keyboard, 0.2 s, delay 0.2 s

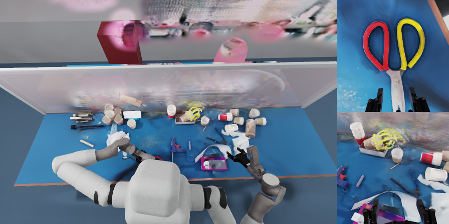R 408 920 238, -29 58 76, 94 3 33, 70. L -189 1125 238, 22 97 -9, -43 2 -90, 48. Camera 1180, 0 87 49, 100 0 0

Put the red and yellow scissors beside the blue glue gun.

L> d1 w1 x1
